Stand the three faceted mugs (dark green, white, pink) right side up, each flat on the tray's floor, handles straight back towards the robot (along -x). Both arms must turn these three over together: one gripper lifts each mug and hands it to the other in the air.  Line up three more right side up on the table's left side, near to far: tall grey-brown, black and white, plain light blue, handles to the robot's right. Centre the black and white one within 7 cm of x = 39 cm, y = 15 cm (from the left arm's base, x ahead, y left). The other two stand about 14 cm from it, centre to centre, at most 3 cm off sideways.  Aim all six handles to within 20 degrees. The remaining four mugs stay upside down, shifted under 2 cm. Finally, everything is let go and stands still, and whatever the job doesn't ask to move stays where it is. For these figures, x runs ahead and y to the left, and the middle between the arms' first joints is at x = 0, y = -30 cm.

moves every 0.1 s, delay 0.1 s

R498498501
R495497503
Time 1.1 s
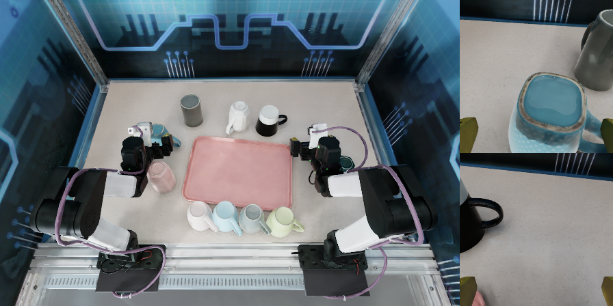C560 R566686380497541591599490508093 L426689377500538592600491503093

R491494505
R487490509
R481482516
R476474521502501500500
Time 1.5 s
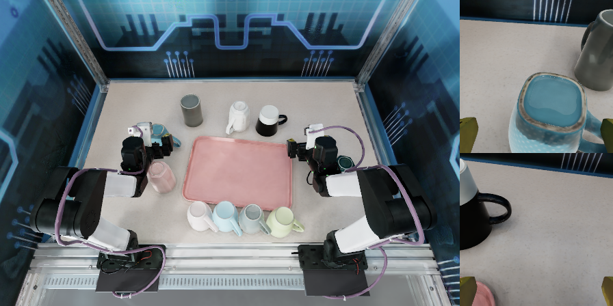C560 R562686380495543590599489511093 L426689377500538592600491503093

R475471524498497499500
R478473523493494497500
R484475520489490495500
R483478515486485493500
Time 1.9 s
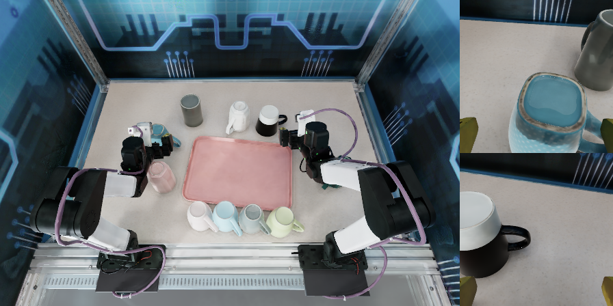C560 R555678388492544589598488515093 L426689377500538592600491503093

R484483510483481492500
R485485507482478492500
R488489505481478492500
R488496502480477492500
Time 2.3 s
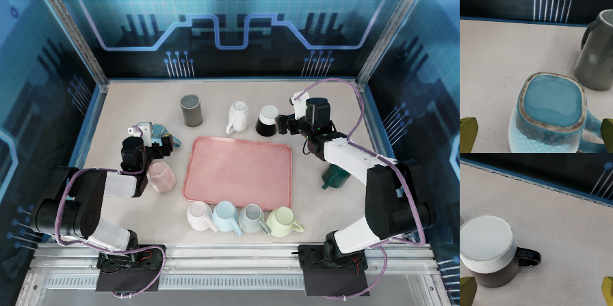C560 R549669395481554582593484532093 L426689377500538592600491503093

R488503499479476492500
R489504497478475493500
R490503496479475494500
R489502495480475494500
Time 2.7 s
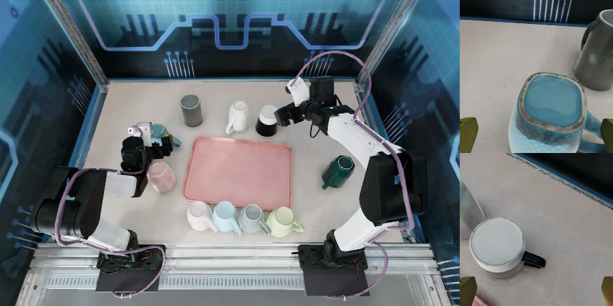C560 R546665399471568567583483553093 L426689377500538592600491503093

R487506493480475495500
R485509492479475496500
R486514490481477497500
R488516488483480498500
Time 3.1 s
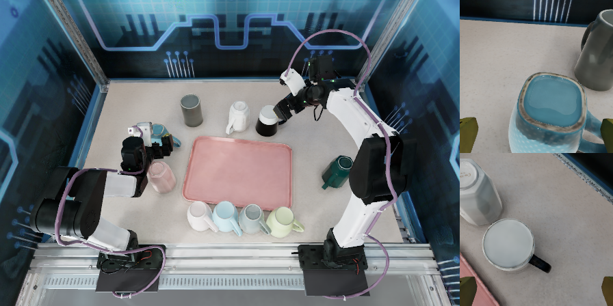C560 R541665403463578550569487571093 L426689377500538592600491503093

R490516486485484499500
R492512488488488500500
R492509490490490501500
R491509491491491501500
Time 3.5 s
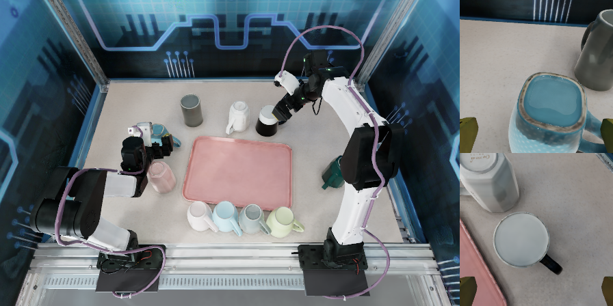C560 R538669402460584536558494581093 L426689377500538592600491503093

R490509494492492501500
R491509494492492502500
R493507493493494502500
R493504493494495502500
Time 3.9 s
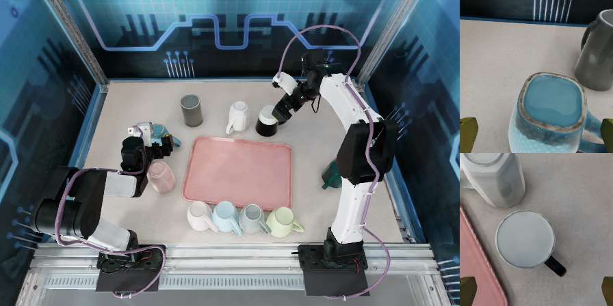C560 R537671403459586530554497584093 L426689377500538592600491503093

R494502493495496502500
R494501494496497503500
R494503494496497503500
R494503494496497503500
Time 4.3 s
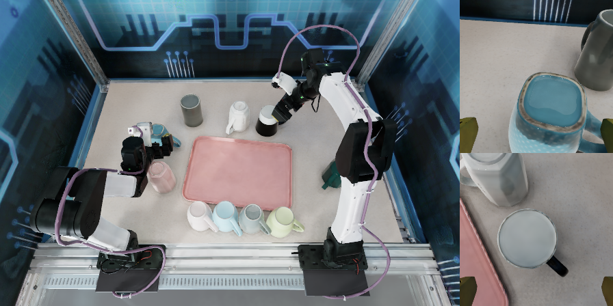C560 R537671402459587528553498585093 L426689377500538592600491503093

R495503495497498502500
R497502497
R498500498
hold
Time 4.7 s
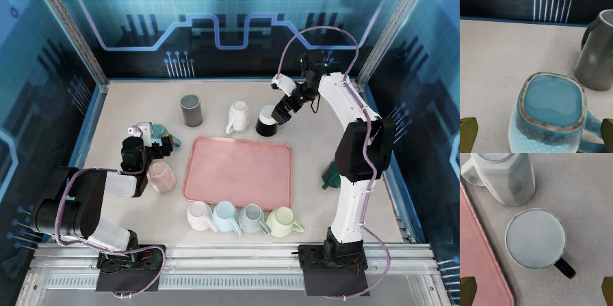C560 R536672401457587525551501586093 L426689377500538592600491503093

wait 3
R497505502
R495510503
R493520504
R492529505
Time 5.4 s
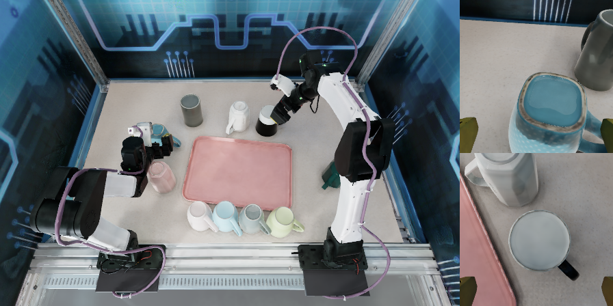C560 R535673401456587524550502586093 L426689377500538592600491503093

R490537508
R488541512
R488536515502502500500
R489531515503503500500
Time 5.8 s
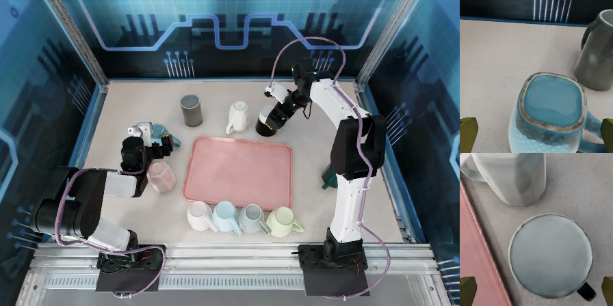C560 R531683401456587521548504588093 L426689377500538592600491503093

R492525514503504500500
R495521513503504500500
R497518511503504499500
R498517509502504499500
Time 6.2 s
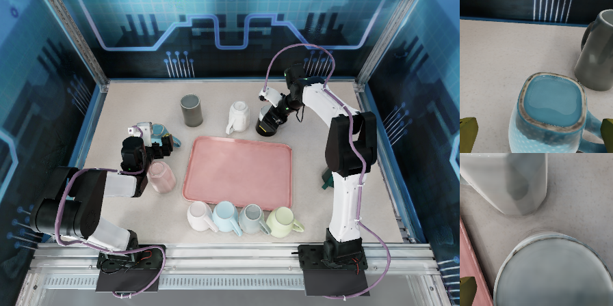C560 R528689403455587522548503588093 L426689377500538592600491503093

R500514507501504499500
R502511506501504499500
R503510505501504498500
R503507505502504498500
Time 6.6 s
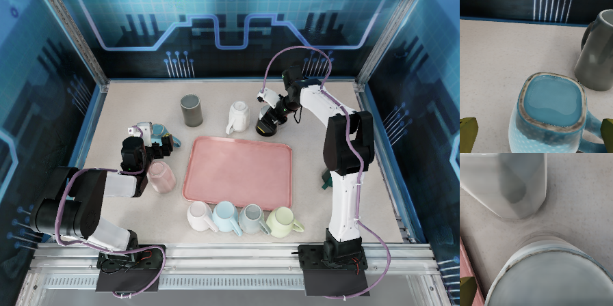C560 R527691404455586522548503588093 L426689377500538592600491503093

R504507505502504498460
R504507504501504498460
R503506501500503499480
R504506501500502499479
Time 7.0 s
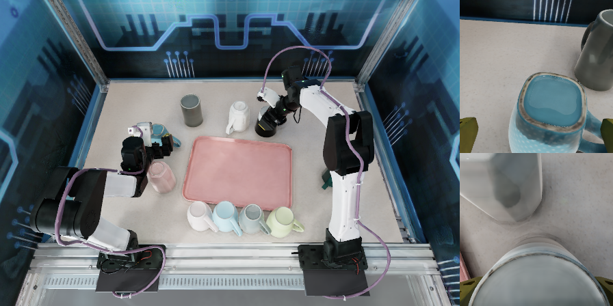C560 R526691405455586524549502587075 L426689377500538592600491503093

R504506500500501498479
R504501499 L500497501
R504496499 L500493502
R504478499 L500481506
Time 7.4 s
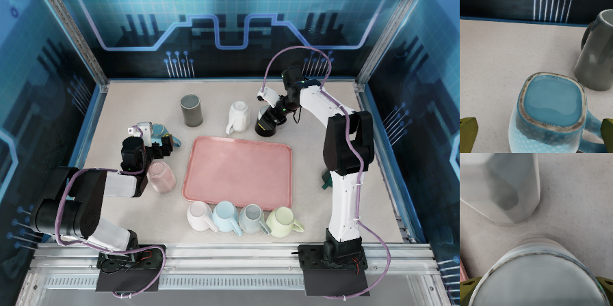C560 R526691406455586524550502586075 L426689377500538592600491503093

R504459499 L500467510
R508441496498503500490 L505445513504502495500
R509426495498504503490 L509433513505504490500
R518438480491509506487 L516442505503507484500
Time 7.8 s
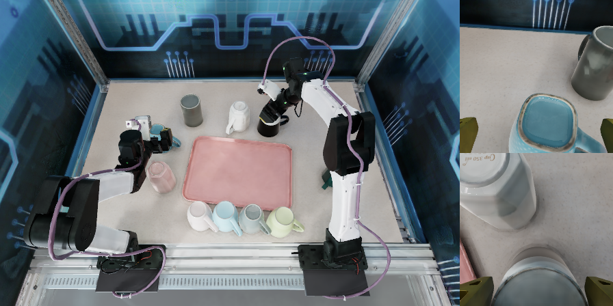C560 R526681408454585527551500586061 L427680380501537593599490503093

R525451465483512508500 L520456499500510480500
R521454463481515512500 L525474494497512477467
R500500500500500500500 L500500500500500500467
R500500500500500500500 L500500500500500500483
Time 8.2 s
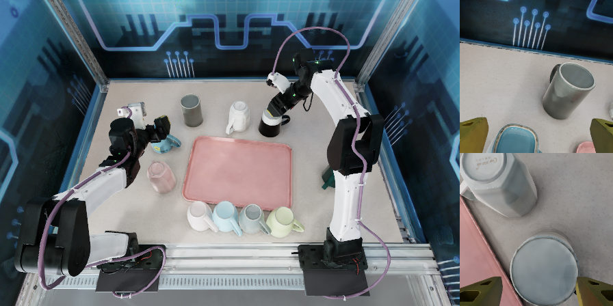C560 R533675404455587520561513578054 L431668380513533593597474496069

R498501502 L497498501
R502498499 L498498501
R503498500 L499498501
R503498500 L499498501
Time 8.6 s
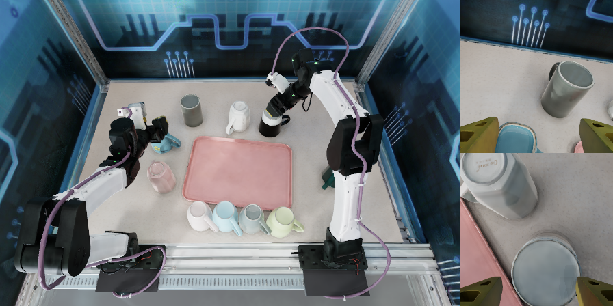C560 R532675404455587521560512579054 L431668380513534593597474496061

R503498500500499500539 L499498501
R503498500500499500539 L499497501
R502498500500499500519 L499498501
R502498500 L499498501
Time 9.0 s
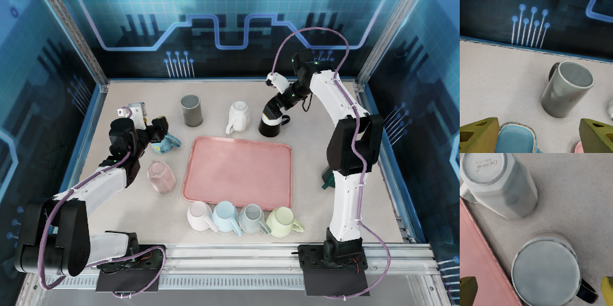C560 R532676404455587521560512579092 L431668380513534593597474496061

R502497500 L499498501
R502497500 L499498501
R502501500501500499500 L499498501
R500507500503500499500 L499498501
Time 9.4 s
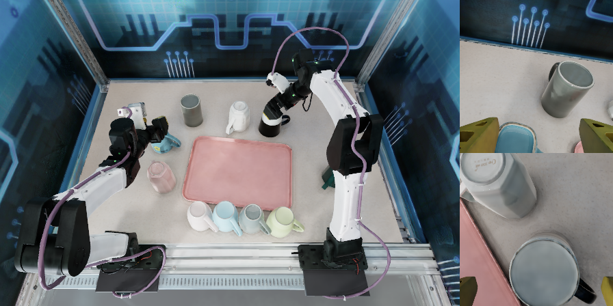C560 R532676405455587521560512579092 L431668380513534593597475496061

R499517501506500496500 L500498501
R498523503511500494500 L500498501
R497515507513500495500 L499498501
R495502512515500497500
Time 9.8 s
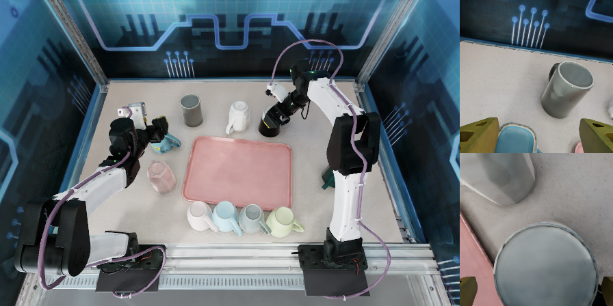C560 R534688402459590517561513578092 L431668381513534593597475496061

R493489515516499500500
R494489512513499500500
R494488510511499501500
R494488508510500500500
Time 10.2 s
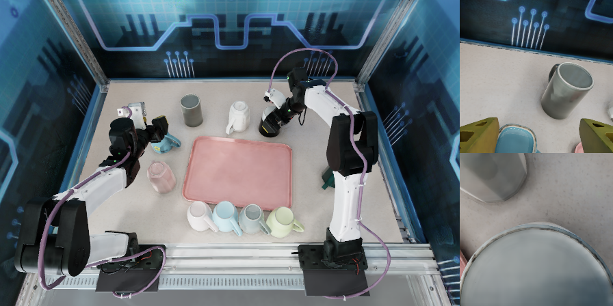C560 R533693404460589522561507579092 L431668381513533593597475495061

R494487505509500500500
R495486504508500500500
R494483504507500501500
R494482503507500501500
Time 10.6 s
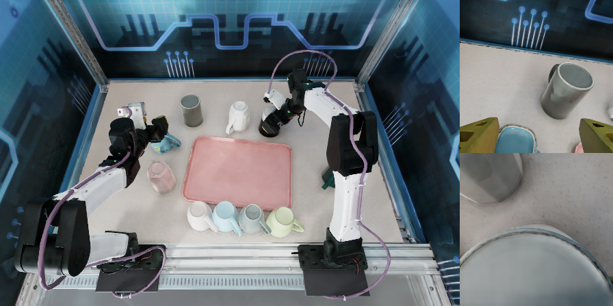C560 R533695404460589524561506579092 L431668381513533593597475495061

R494482503507499501460
R494482503507500501460
R495483503506500501474
R495483504505500501474
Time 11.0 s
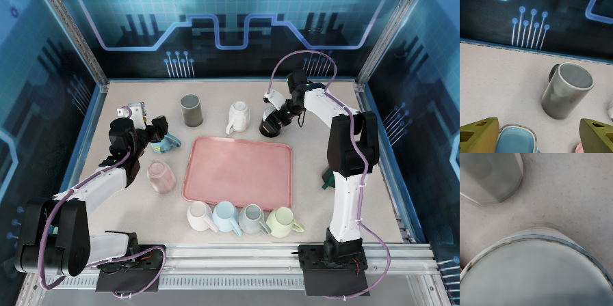C560 R533694404461589525561504579078 L431668381513533593597475496061

R496483506505500501474
R498485507505500501490
R499488507504501501490
R499486506503501501490
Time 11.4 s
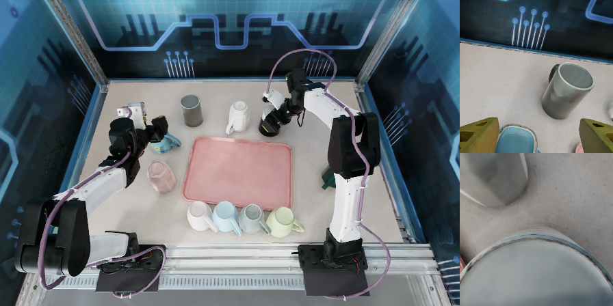C560 R532692404461588527560502580078 L431668381513533593597475496061

R500485505
R500482504
R500477503
R501482500
